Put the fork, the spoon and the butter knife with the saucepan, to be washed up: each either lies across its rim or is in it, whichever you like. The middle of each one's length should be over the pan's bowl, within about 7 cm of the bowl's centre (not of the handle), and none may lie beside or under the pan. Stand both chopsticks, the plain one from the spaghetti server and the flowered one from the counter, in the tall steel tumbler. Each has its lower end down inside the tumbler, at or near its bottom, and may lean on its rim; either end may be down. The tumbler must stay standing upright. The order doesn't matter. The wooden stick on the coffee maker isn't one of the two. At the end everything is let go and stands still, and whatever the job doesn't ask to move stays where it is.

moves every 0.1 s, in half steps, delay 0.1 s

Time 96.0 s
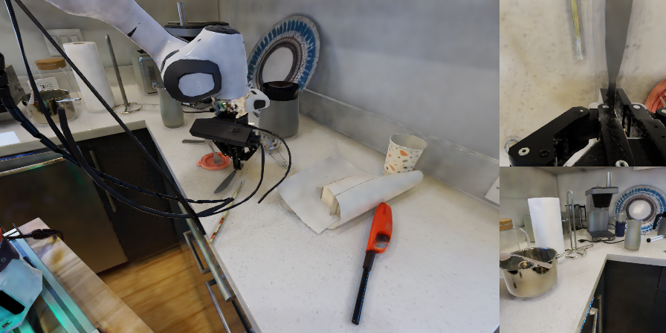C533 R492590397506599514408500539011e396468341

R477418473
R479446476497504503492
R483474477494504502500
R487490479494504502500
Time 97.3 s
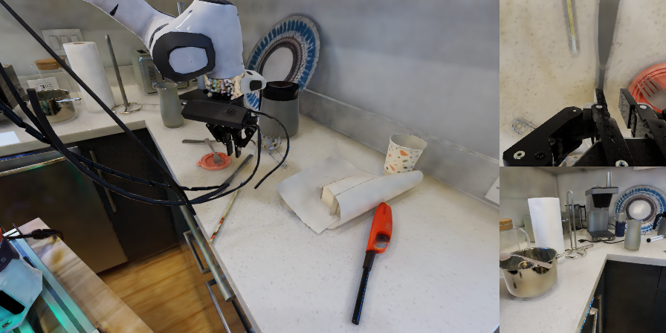C533 R489582395504599513408499539029e392466337

R513558512490506503500
R518554511493504501500
R520550512
R518544511
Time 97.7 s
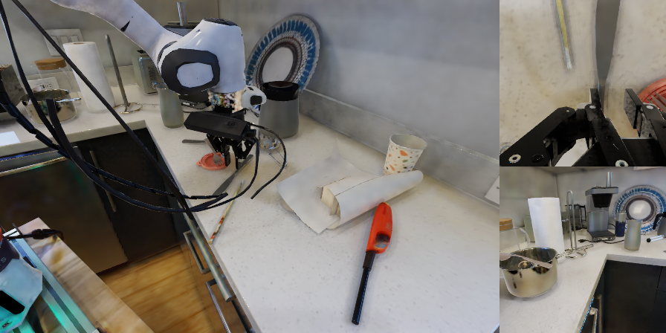C533 R489591395502600508409499540029e395468341

R516538513
R514524514
R512512514
R512504514
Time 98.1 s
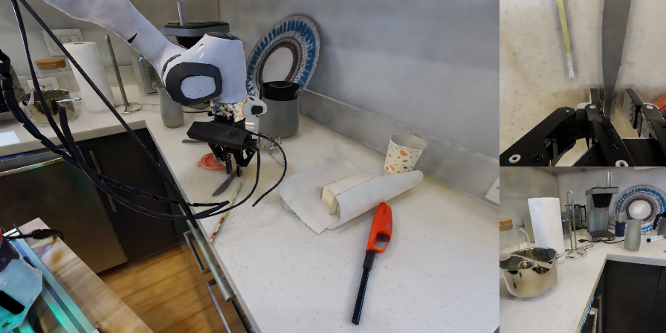C533 R489596395502600507409499540029e398469344

R500500500500500500500
hold
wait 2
R501498502500500500470
R503496503500500500470
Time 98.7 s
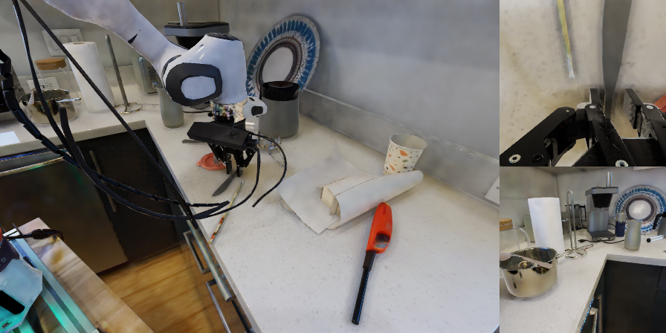C533 R489596395502600507409499540028e398469344

R506496508502502499473
R509498511502504499483
R509498511502504499489
R510500512502504499490
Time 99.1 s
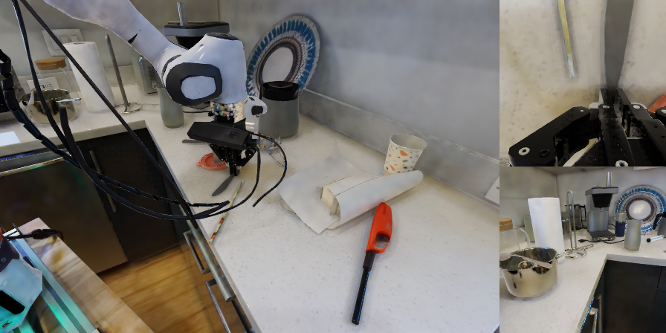C533 R490596395503600507409500541010e398469344

R510500512502504499490
R510502512
R510502512
R510502512
R510502512
R510502512
R505490509
R500478503
R495460497
R489442493
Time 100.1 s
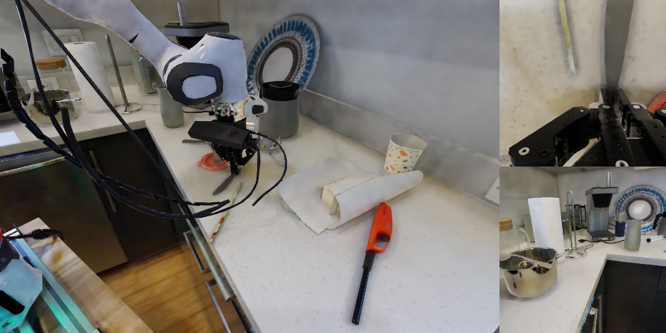C533 R490595396503600507409500542010e398469344

R485406489
R477376483
R479394481
R482424479
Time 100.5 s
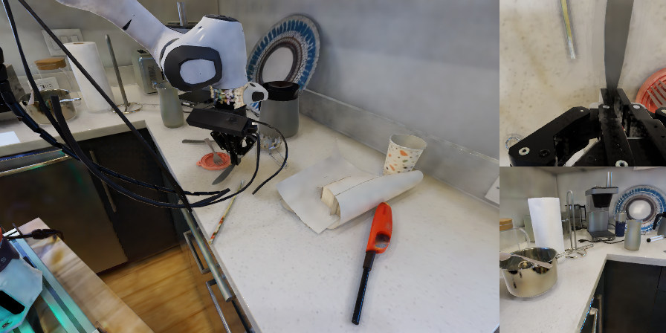C533 R490585398504600509409500542010e395467341

R483462477
R488486476
R489494478494498502490
R489494478
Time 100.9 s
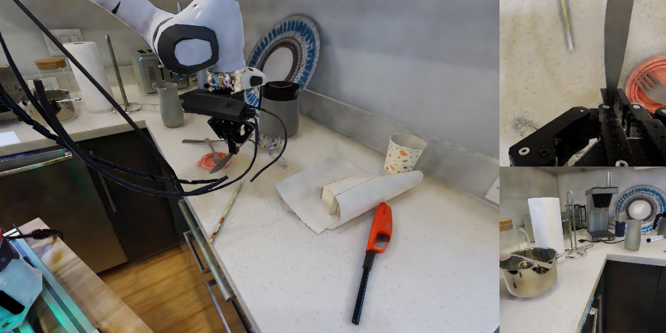C533 R489579397504599510409499542010e391465337

R490494482
R492492488
R492492494
R493494498
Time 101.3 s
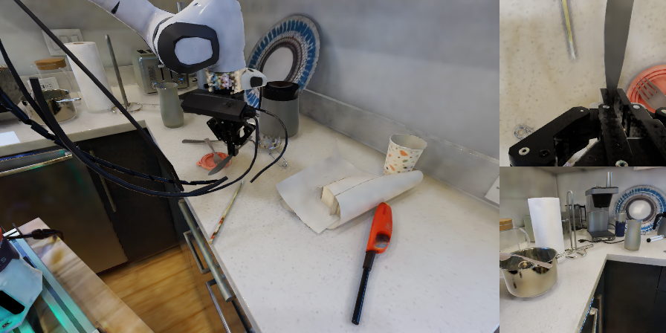C533 R489579395503600507409500542010e391465337

R494496500
R496500501
hold
hold
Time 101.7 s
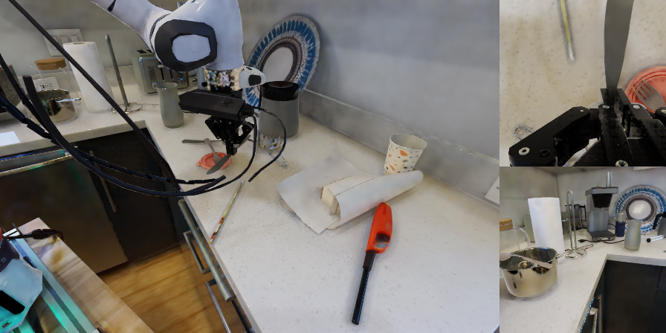C533 R488578394503600508409500542010e390465336

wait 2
R504500502
R504500502
R504500502
R504500502
R503500503
R482498513502498499490
R461496525502494499490
R436492536502492499490
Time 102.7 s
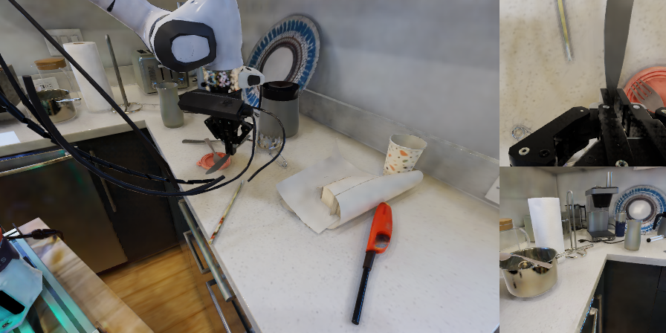C533 R487578395503600508409499541010e389465336

R420488542503490497490
R410486542504488499490
R409484541504488499490
R409486538504488499490
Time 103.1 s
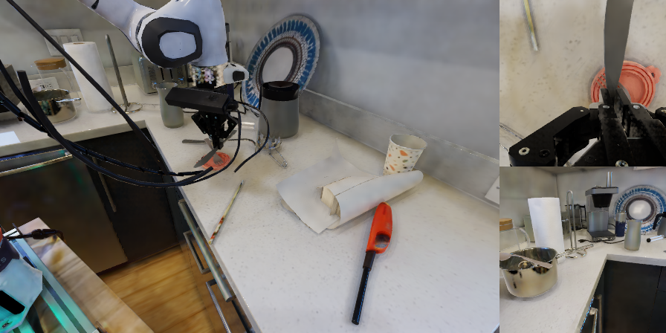C533 R475577403501600508407498535010e385463334

R409486538505488496490
R411488537505488496490
R410486540505488496490
R410486540505488496490
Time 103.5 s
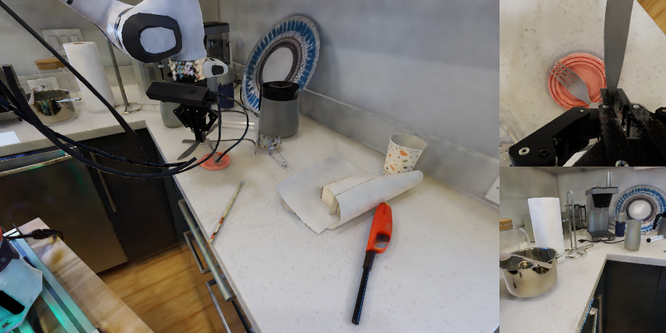C533 R462575410501600510404498529010e380462330

R415486539503488497490
R415488539503490497490
R415488539503490497490
R416488537503490497490
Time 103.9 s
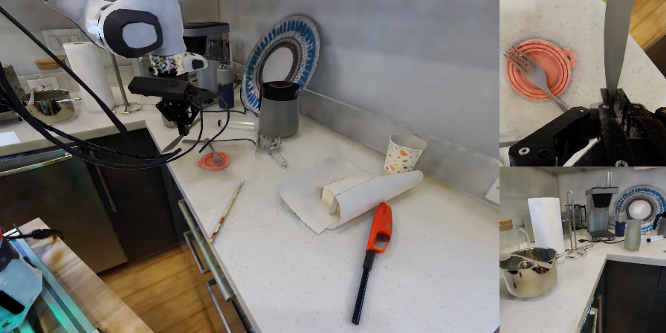C533 R449573416500599511403498524010e375461327

R415488539505488496490
R415486539506488498490
R416488540506488498490
R414488541504490499490
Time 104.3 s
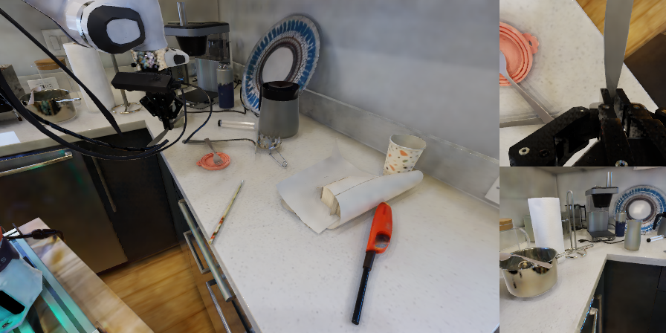C533 R436572423500599511401498517010e372461325

R413488543504490499490
R414488544504490499490
R413488545506490500490
R411488544506490500490
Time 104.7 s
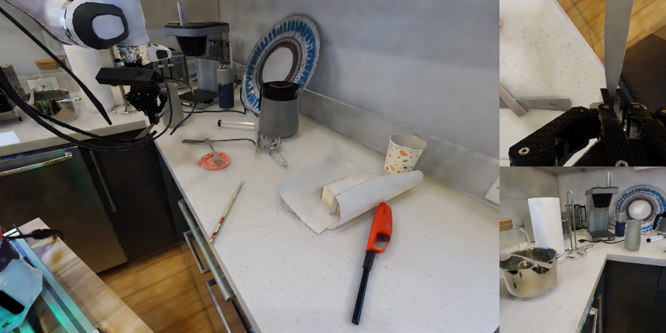C533 R423570429501599512401499511010e369461324

R413488543504490502490
R411488544504490502490
R411488547504490502490
R412486548505490503490
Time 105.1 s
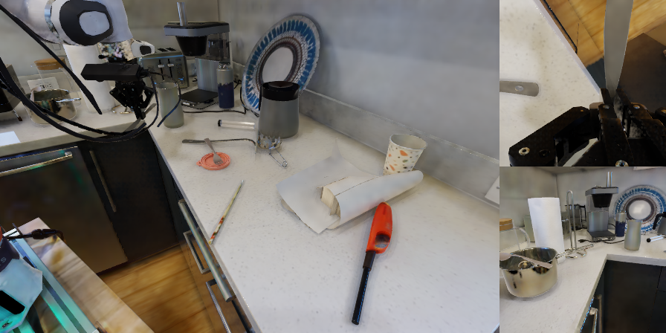C533 R412569434501599512400500505010e368461324

R412484551505490503490
R412484554505490503490
R413484555504490505490
R412486557503490503490
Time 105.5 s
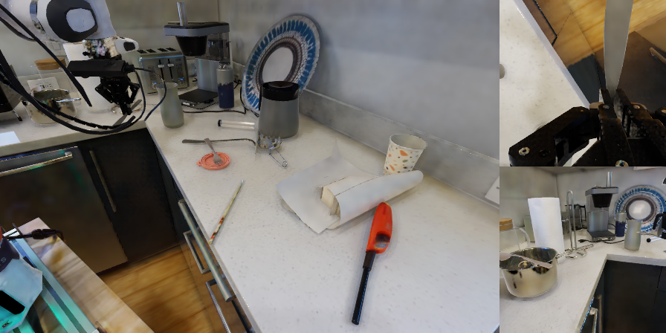C533 R398567441501599514400501499010e366461324

R412488560501488504490
R413490561501488504490
R413492561500488506490
R413494561498490504490
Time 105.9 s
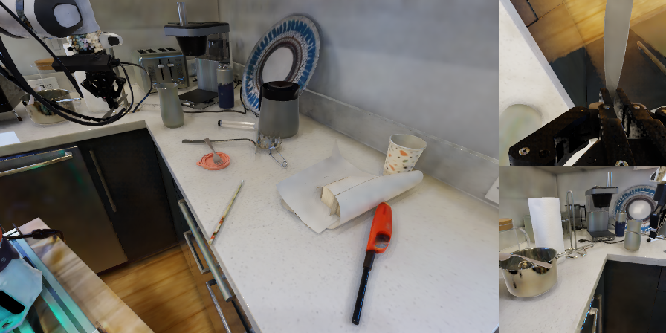C533 R387565447500599515400502493010e366461326

R412494560497490505490
R412494560495490504490
R412494560495488504490
R416494559496488501490
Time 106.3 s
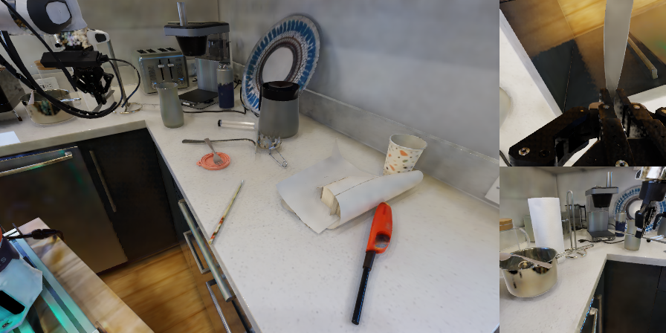C533 R373563454499599516401501488010e366461330

R416496559496488501490
R416496559496488501490
R416496559494488502490
R414496560493488501490
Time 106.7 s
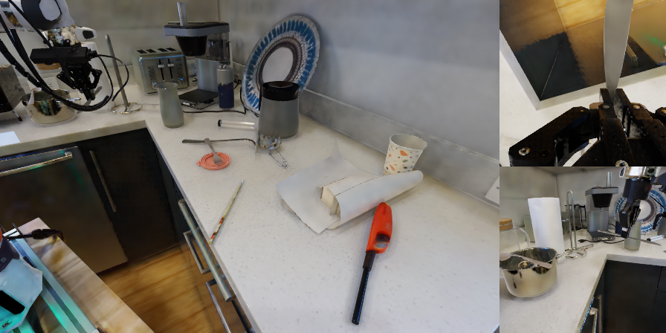C533 R361562460498599516402501481010e366462335

R413496561493488501490
R413496561493488501490
R410498561494488502490
R411498562494488502490
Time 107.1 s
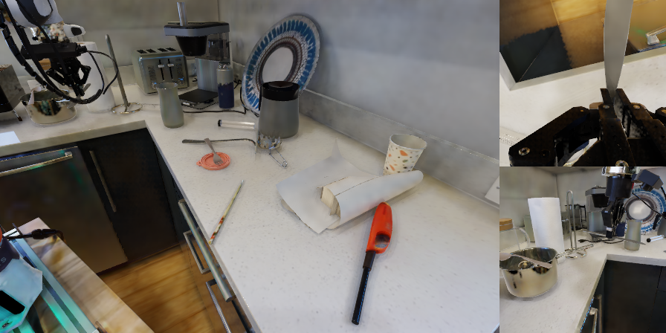C533 R348560467498599515403502475010e366464343

R413498561494488502490
R413500561494488502490
R410500561494488502490
R410500561493488501490
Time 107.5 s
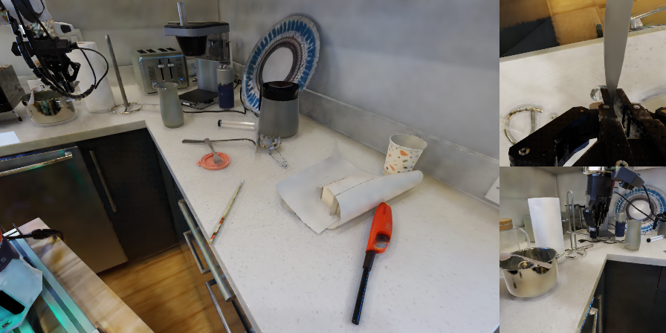C533 R336559473498599514405502469010e366466351

R408500562491488502490
R407502563493488504490
R410502564493488504490
R410506564493488504490
